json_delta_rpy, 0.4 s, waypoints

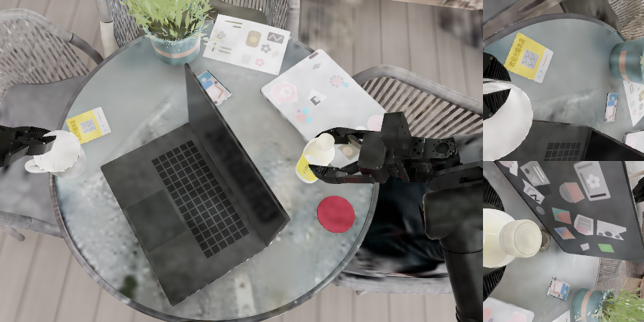R 443 -187 141, 27 81 -53, 95 -32 0, 59. L 486 362 116, 41 -53 -74, -71 -69 11, 8. Camera 148 0 855, 36 -5 -93, -2 -100 4

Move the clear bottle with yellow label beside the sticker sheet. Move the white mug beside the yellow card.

{"right": {"position": {"x": 157.1, "y": 20.1, "z": 16.8}, "rotation": {"roll": 0.0, "pitch": -0.1, "yaw": -3.2}, "grip": 0.45}, "left": {"position": {"x": 146.8, "y": -29.4, "z": -11.1}, "rotation": {"roll": 0.0, "pitch": -0.1, "yaw": 8.3}, "grip": 0.00}}
